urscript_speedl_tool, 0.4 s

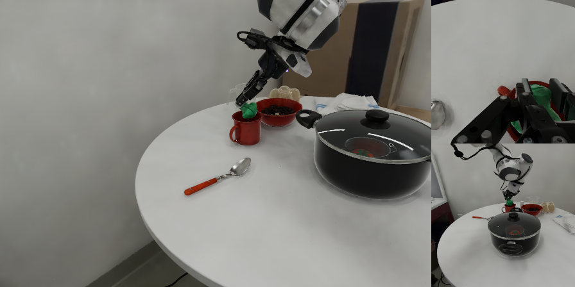R 52 289 759, -65 75 12, 19 0 98, 25. Camera 418, -3 49 87, 100 7 0

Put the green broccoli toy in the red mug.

speedl(in_tool([-0.030, 0.001, 0.034, 0.00, 0.01, 0.01]), a=5)
rq_move(255)
